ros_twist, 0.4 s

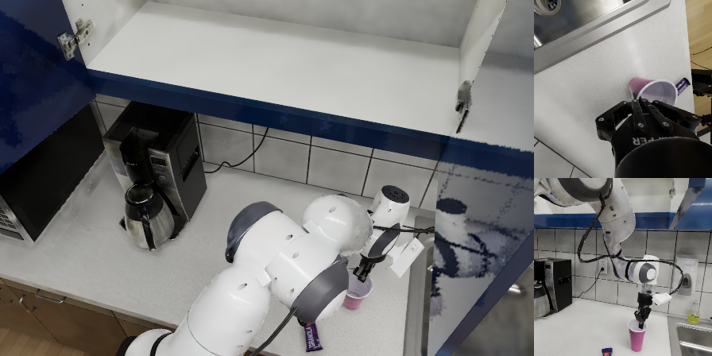R 512 -308 104, -12 5 -99, -91 40 13, 3. Camera -174 -223 1270, 63 18 -76, 28 -96 0

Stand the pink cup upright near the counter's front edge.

twist: {linear: {x: 0.001, y: -0.001, z: 0.005}, angular: {x: 0.00, y: 0.00, z: 0.00}}
gripper: {position: 0.000}
